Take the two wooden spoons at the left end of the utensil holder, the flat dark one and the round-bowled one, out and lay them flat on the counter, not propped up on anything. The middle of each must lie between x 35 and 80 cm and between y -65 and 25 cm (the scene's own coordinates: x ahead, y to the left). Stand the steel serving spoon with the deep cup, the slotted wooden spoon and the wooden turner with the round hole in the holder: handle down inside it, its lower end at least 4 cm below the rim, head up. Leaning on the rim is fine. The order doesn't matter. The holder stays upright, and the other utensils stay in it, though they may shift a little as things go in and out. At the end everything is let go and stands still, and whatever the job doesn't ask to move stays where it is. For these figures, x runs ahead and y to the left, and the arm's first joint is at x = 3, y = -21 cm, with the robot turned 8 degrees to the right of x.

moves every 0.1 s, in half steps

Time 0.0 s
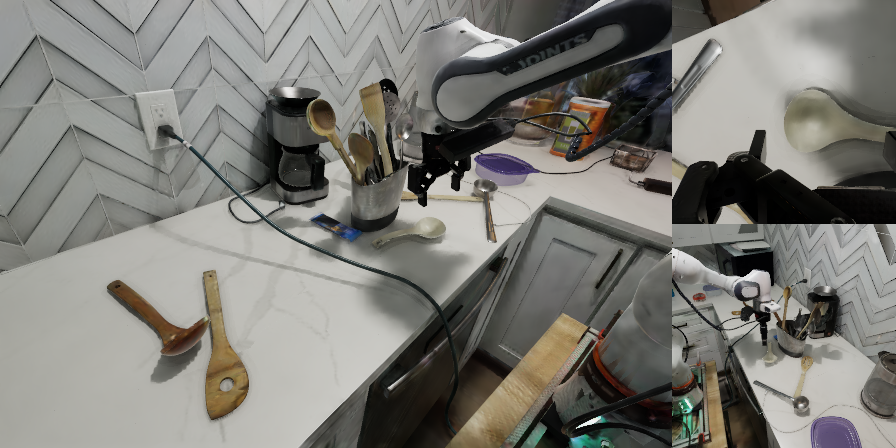C533 R566589411522597506412523458083e626489320

R490488505501492504460
R481476509503486509460
R453444523508466523462
R430414531510450535471
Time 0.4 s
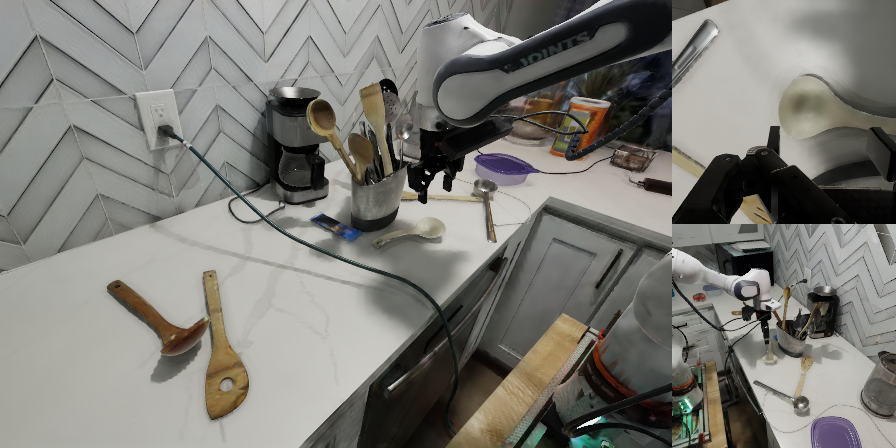C533 R562586414517598510415519451059e627489319

R411384538513438546479
R402368539514430550488
R393370535518424551500
R386378530518422549500
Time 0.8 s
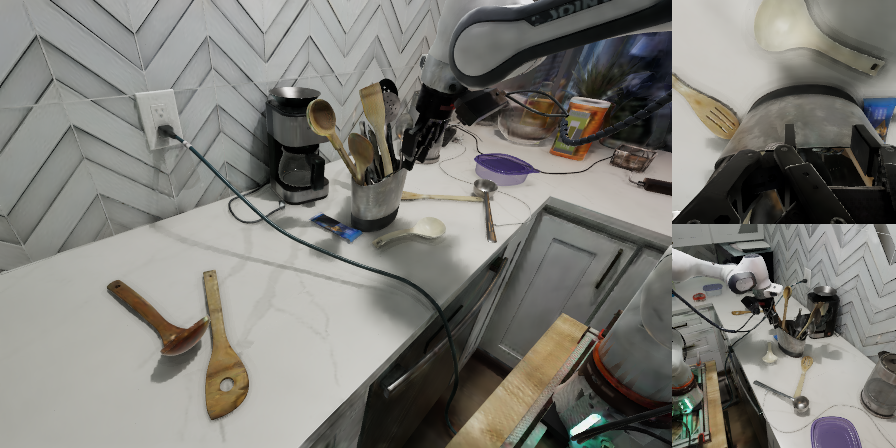C533 R547569420487597519434506425042e633489317

R373396518521420548500
R361410510523420549500
R356426500526422545500
R353438495527424544500
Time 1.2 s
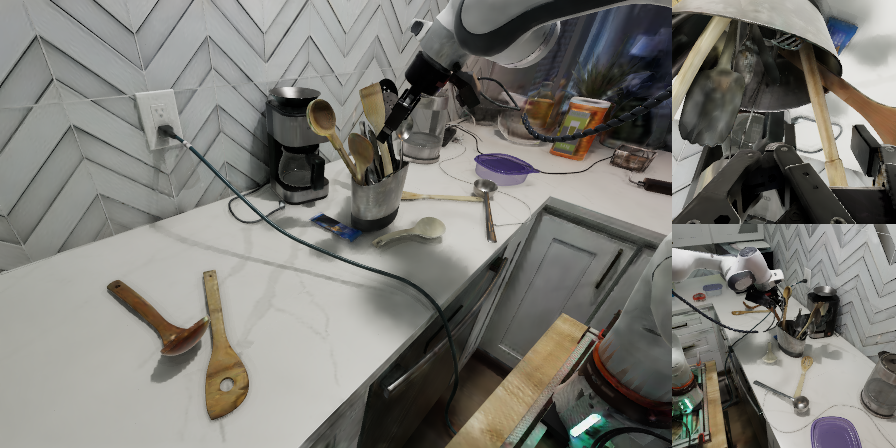C533 R527556420455588519468504405042e637489320

R380456497521440534500
R405468503518454524500
R443480510512474514500
R465484512508486509500
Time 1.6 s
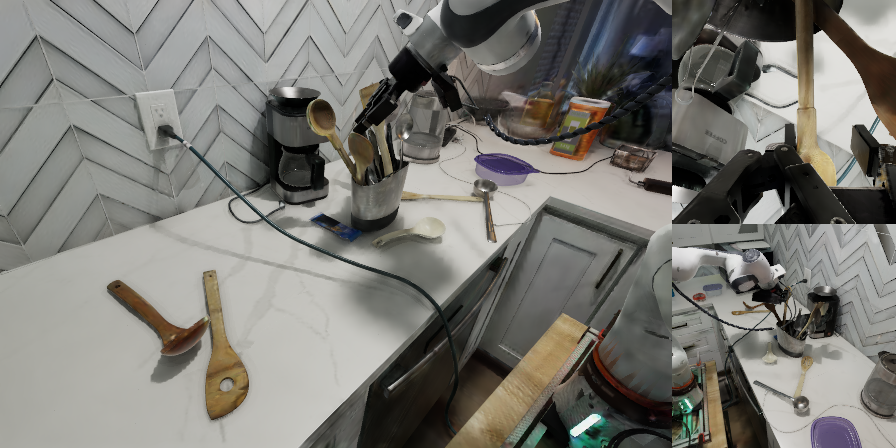C533 R515552419442580514489509401042e636489325

R480486511505492506500
R484486510503494505500
R487488509
R487488509
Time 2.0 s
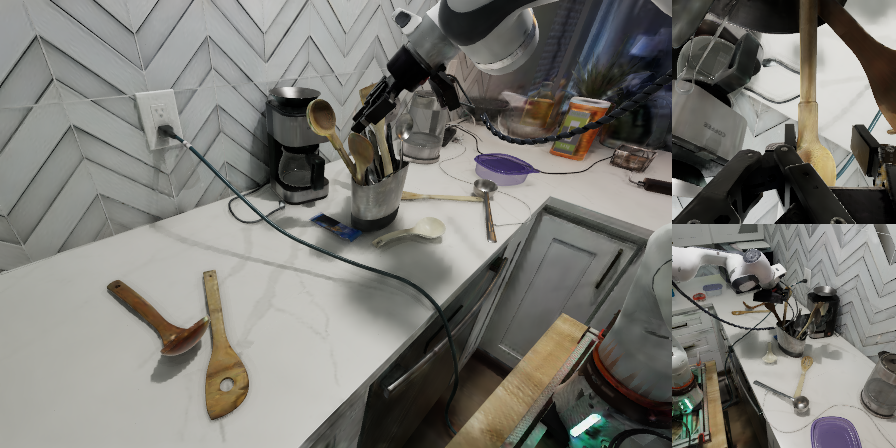C533 R514551419441580514491510401042e636489326

R489492507
R492496506
R494498505
R498500501
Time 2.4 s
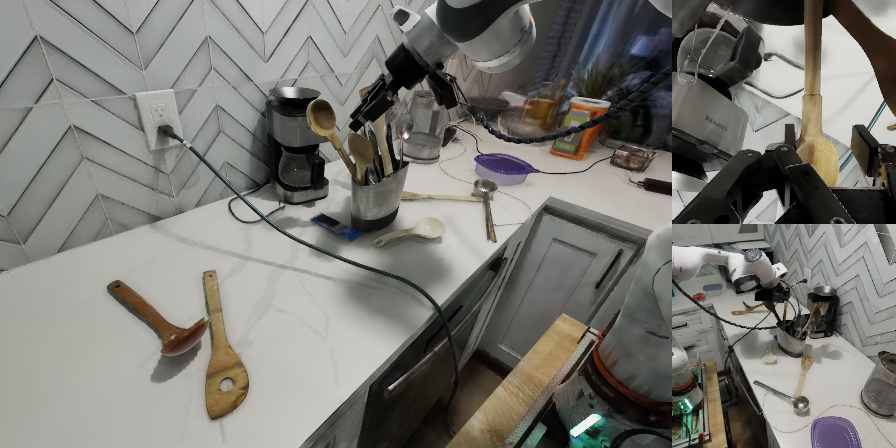C533 R513550420440579513492510401042e635489327

hold
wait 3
R495512503
R488524507498500501500
R474540511
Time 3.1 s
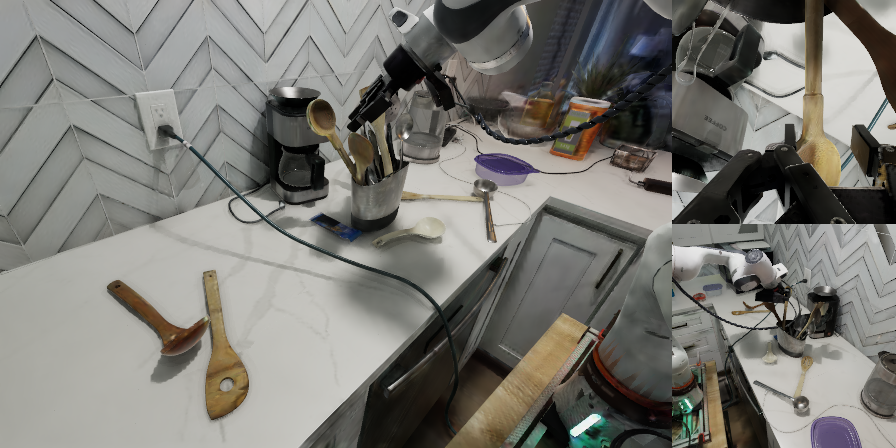C533 R512552421439578513492510401043e634489328

R465554512498498501500
R462556514
R461554513
R469538512
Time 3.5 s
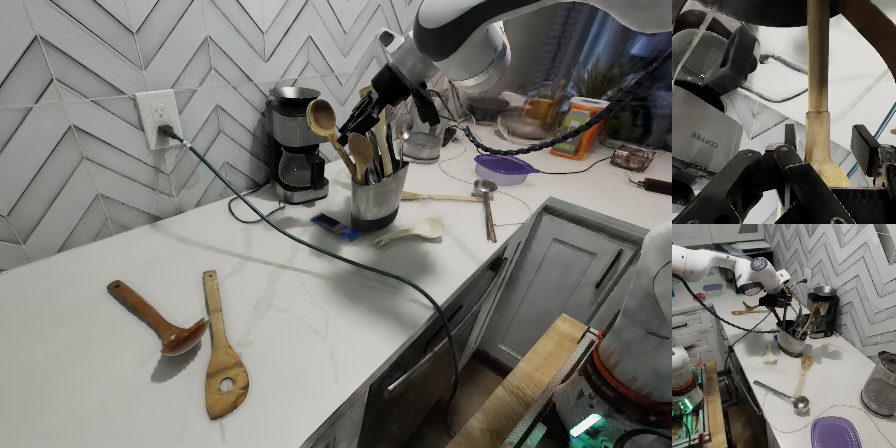C533 R507560422439578512492509401043e629489331

R477526508
R488510507
R494502505
R499498504
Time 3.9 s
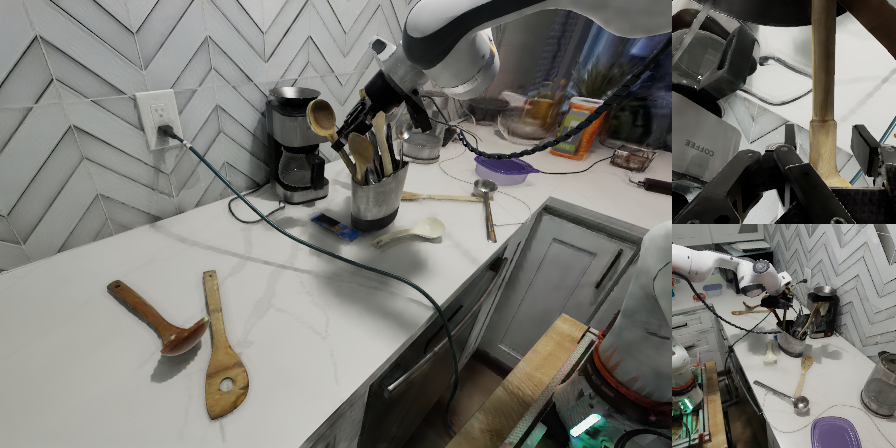C533 R504562423439579512492509401043e626489333

R499496502
hold
hold
hold
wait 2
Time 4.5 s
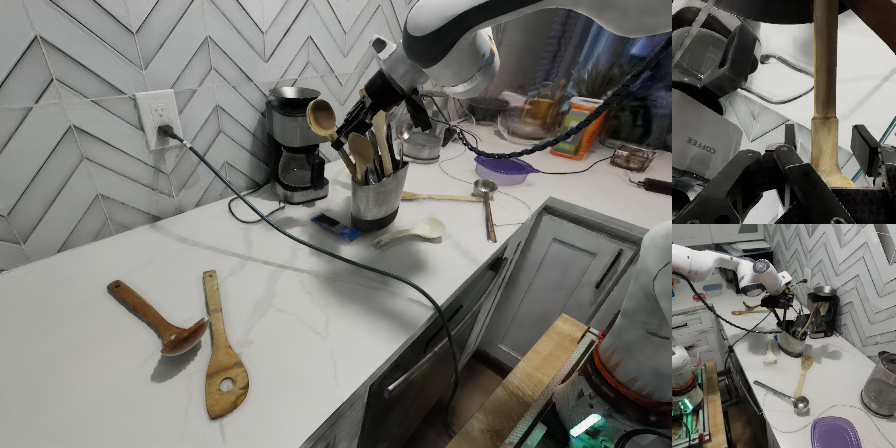C533 R504562423439578512492509401043e626489333

R500502500498500499460
R500500500498500499460
R501502498498500499460
R501502498498500499468
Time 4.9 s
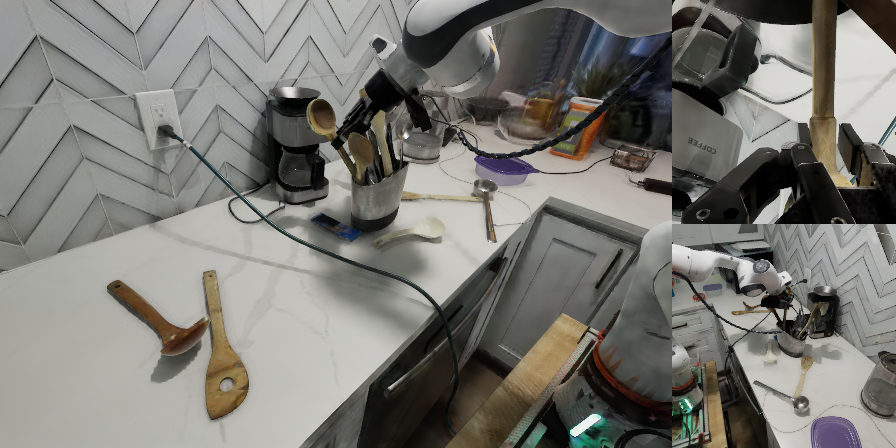C533 R504562423439578512492509401023e626489333

R501502498498500499477
R501502498498500499478
R497492497500500500478
R492484498500500500478
R482460497
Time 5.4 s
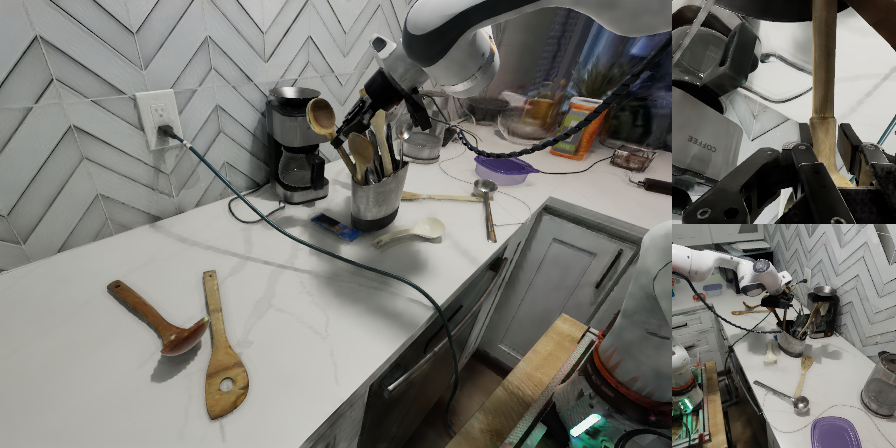C533 R504561423439578512492509401022e626489333

R471438498502498501490
R457414497501500498490
R446398498502502494490
R437388500501504490490
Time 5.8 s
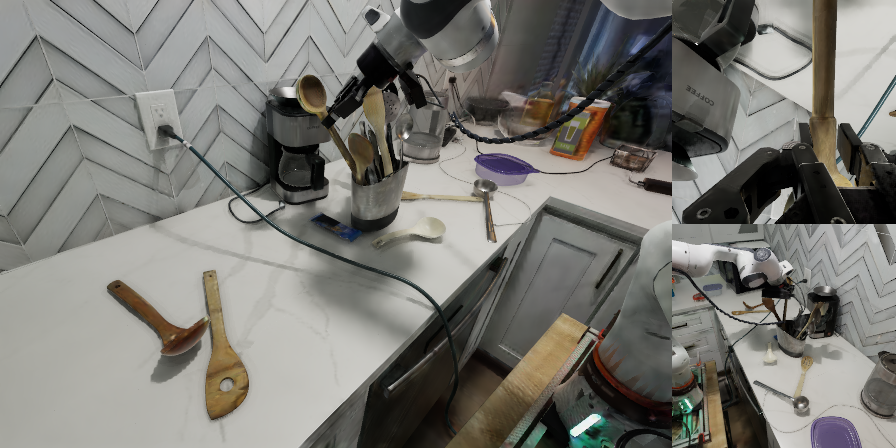C533 R498548421438577510495509401022e624489333

R434386503502504488490
R434390509502506486490
R437396514502508486490
R449420518502508488490
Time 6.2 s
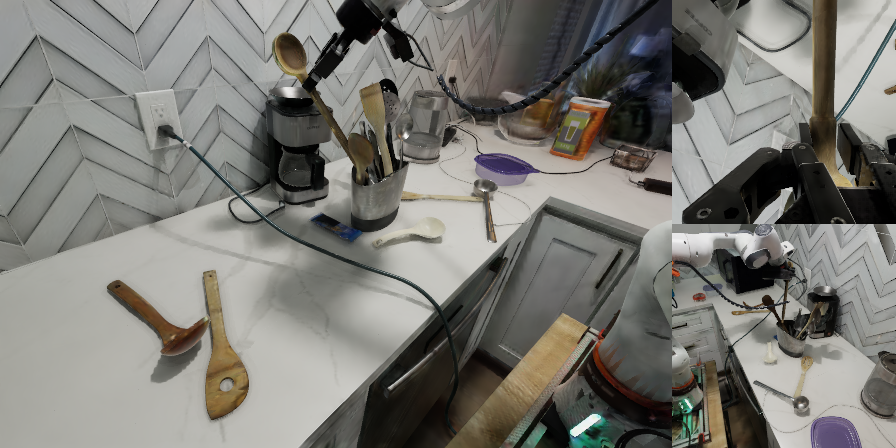C533 R488531419440580510496509401022e619490335

R460442521501508490490
R479470523500508492490
R491488522502508492490
R501496519502508492490
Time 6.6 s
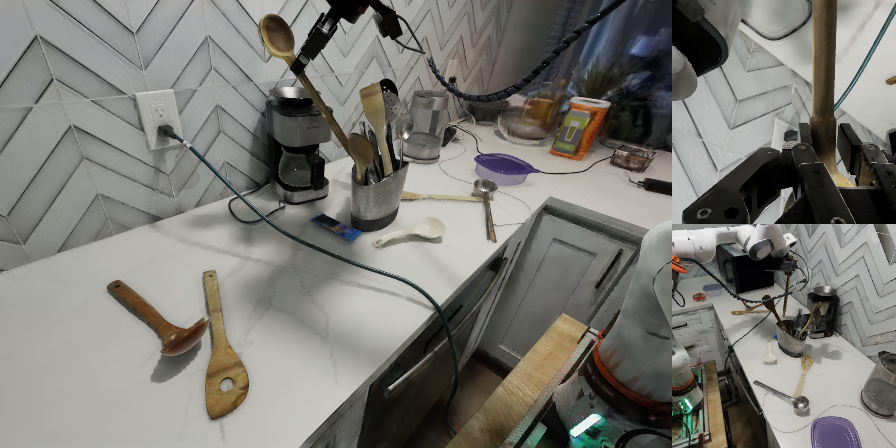C533 R484526420442581510496509400022e614491337

R504498514502508494490
R507498512502508494490
R507496511502508494490
R506498508501506496490
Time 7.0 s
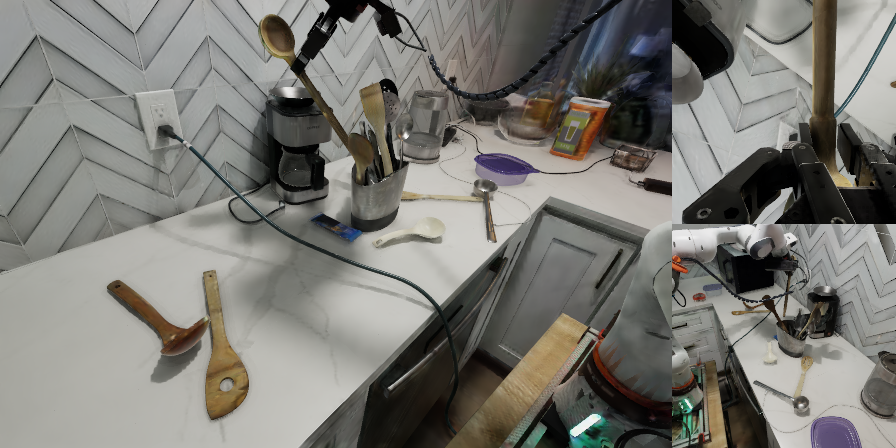C533 R484526422443582511494509401022e613491338

R503498505
hold
hold
hold
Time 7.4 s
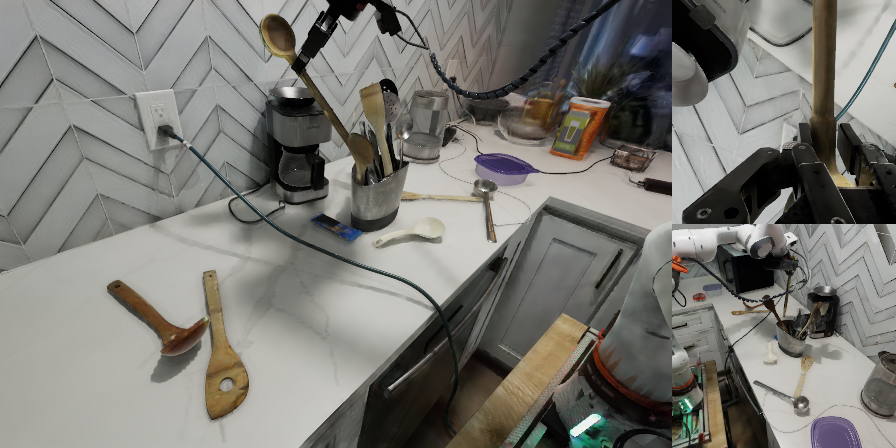C533 R484526422444582512493510401022e613491338

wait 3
R514498510502504501490
R527496521502508501490
R563492546502520501490
R594486568501530502490
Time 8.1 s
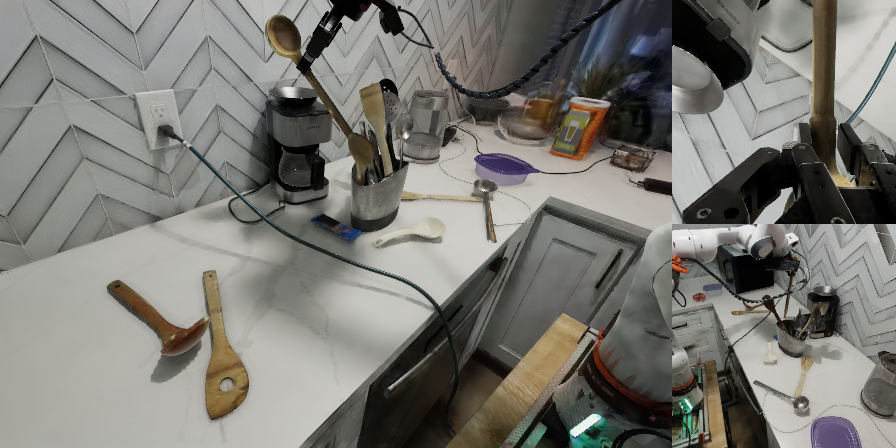C533 R488525427446583516487510401022e614491338

R625482586503538505490
R642484591503542505490
R649488589502544507490
R647490586504546507490
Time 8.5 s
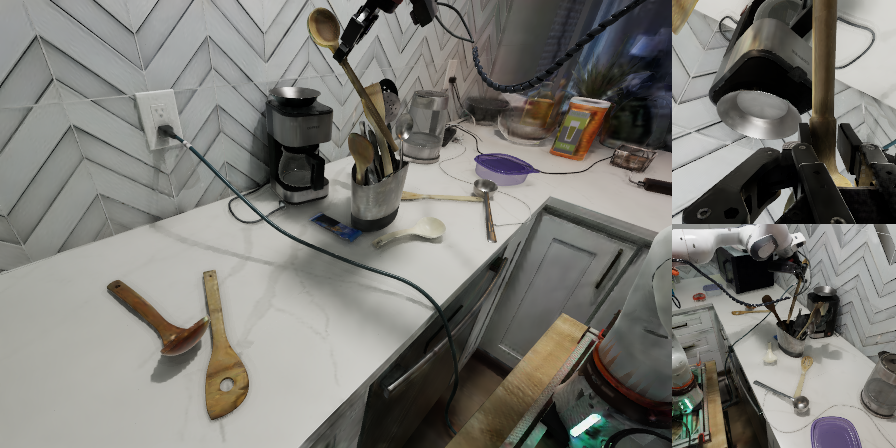C533 R508522444450582528465511407022e619490337

R644492583504546507490
R642494583504544507490
R640496584504544507490
R639496586504544507490
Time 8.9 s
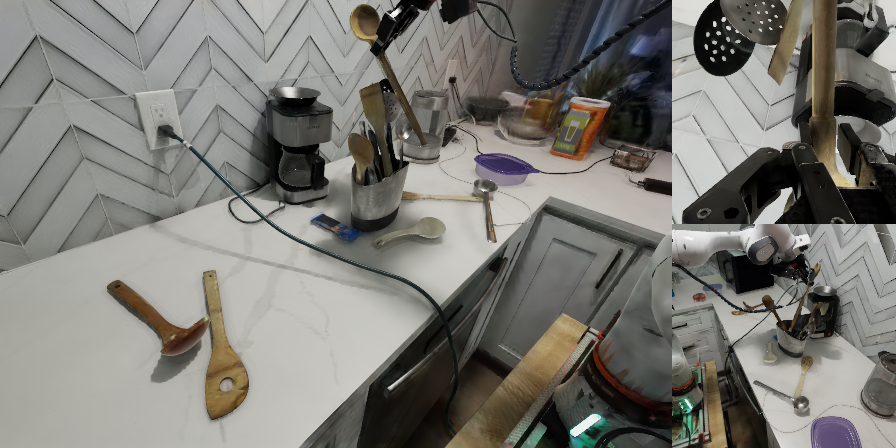C533 R529519459458581541444512418022e624489335

R639494588504544507490
R637494587505544506490
R634492589505544506490
R631490592505544506490
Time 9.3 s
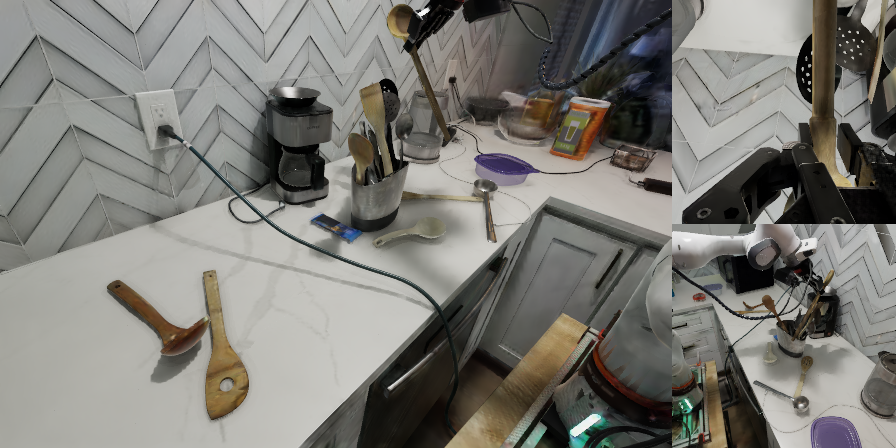C533 R551518474468580551426512434022e626489335

R630488596504544507490
R626486603505544506490
R617492604502546507490
R607500603502546507490
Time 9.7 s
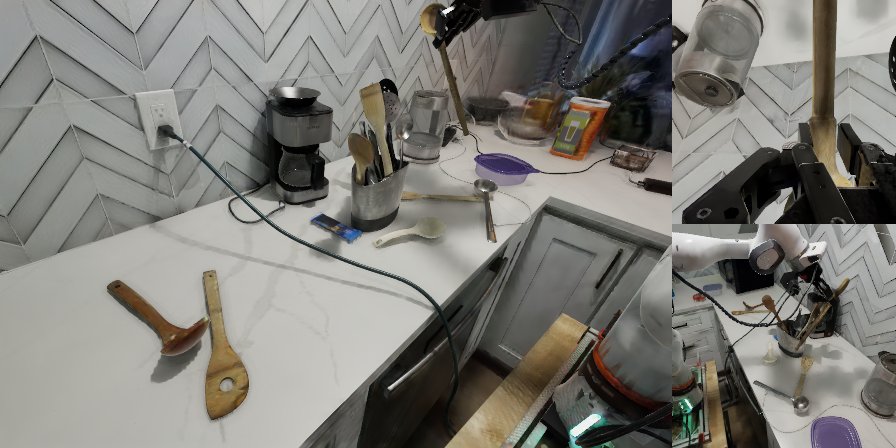C533 R572516488479579558412510454022e625490339

R592514597499548510490
R581526591496548513490
R567540583491550516490
R557550574488552517490
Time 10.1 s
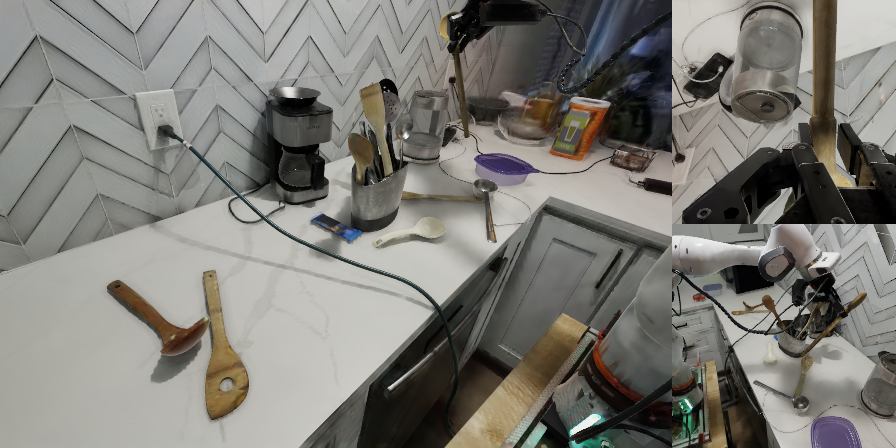C533 R586520500489580559402503478022e622491346

R542566563485554523490
R530576553482554524490
R514592542477556529490
R502602534475556534490
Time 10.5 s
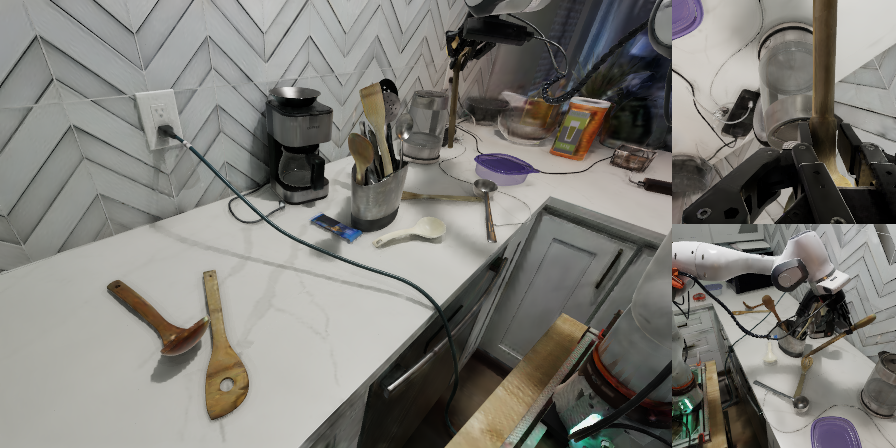C533 R591533506496585553401491508022e617495355

R484618524473558540490
R473628519470558543490
R463638512469560547490
R458642506468560549490
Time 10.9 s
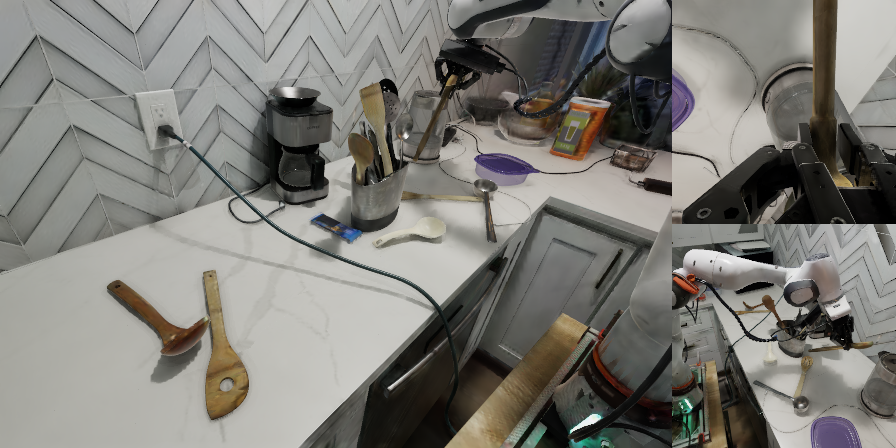C533 R588553509493591541412475540022e613499363

R455644503468560549490
R454644501468562551490
R452646498468562551490
R452646498468562551490
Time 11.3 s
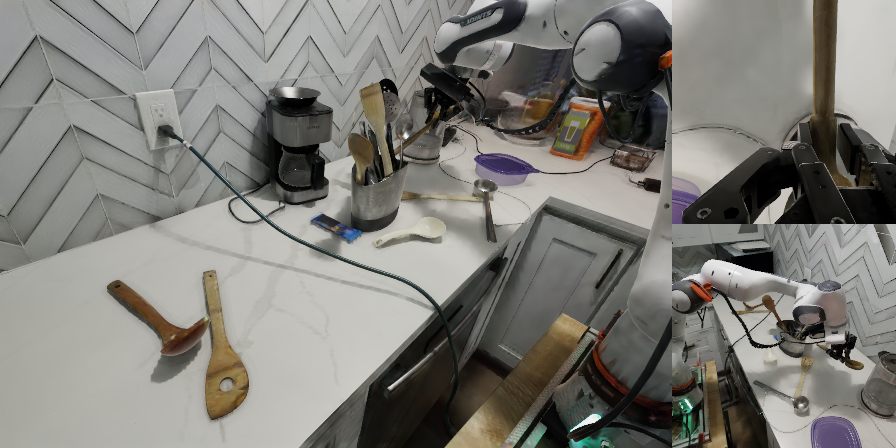C533 R581576509482594529437466570022e610505371

R455642497470560550490
R458640500473558546490
R466628500480548538490
R475618499484538531490
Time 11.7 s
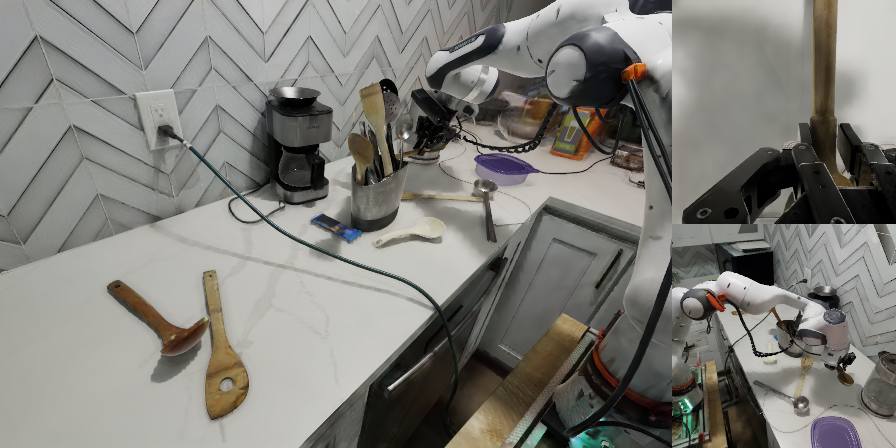C533 R576598509470593521464468588022e607511379

R484600497492524520490
R492584498498516514490
R497560497502510509490
R497540497502506507490
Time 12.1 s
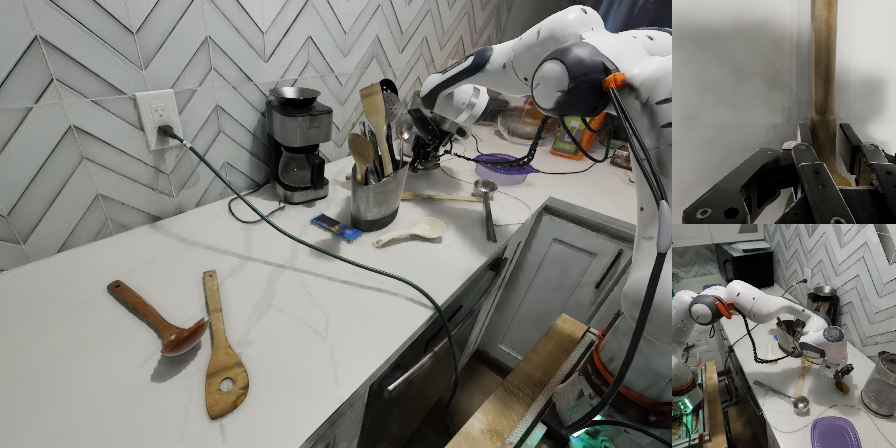C533 R574612509468592520472470591022e606516383

R497518495504504507490
R499504496505504506490
R501500496505502506522
R502498494505502506522
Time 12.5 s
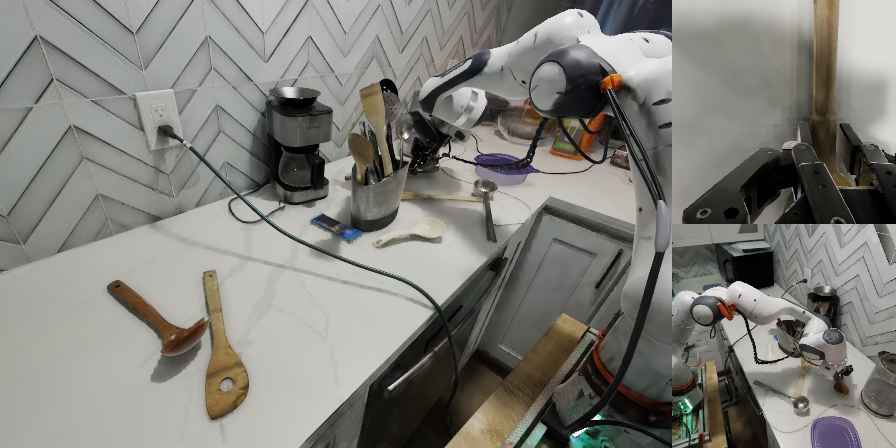C533 R574614509467592520473470592025e606516384

R502500494505502506522
R502500494505502506516
R503500490503500503507
R501498490
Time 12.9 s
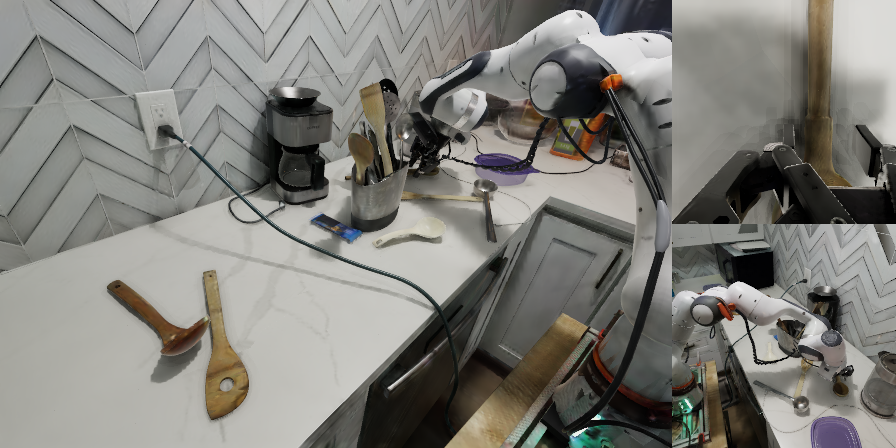C533 R574614510466591522475468591044e606516383

R501494490
R498492491
R500494494
R499496498
